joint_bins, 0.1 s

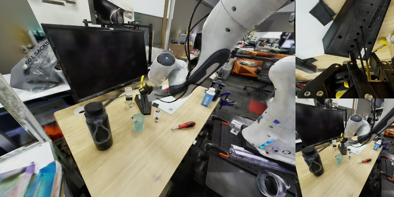R joints 60 37 -50 -127 -20 174 72, 634 71 120, 46 -34 -82, 54 84 -5, 29. Camera 311 580 488, 43 -71 -55, -83 -55 5

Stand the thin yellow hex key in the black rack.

137 125 123 123 127 127 129 175
